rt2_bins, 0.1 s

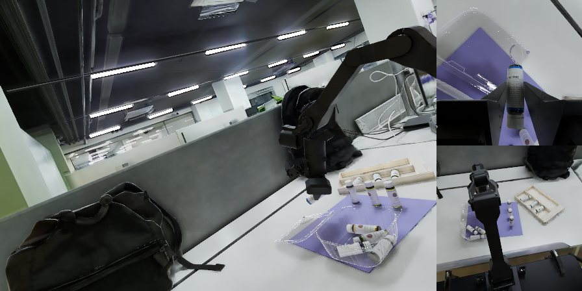R 477 24 103, 36 2 -93, 58 -78 21, 20. Camera -24 583 398, 86 -51 -6, -49 -78 -38

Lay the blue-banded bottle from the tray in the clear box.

0 113 141 129 129 131 150 210
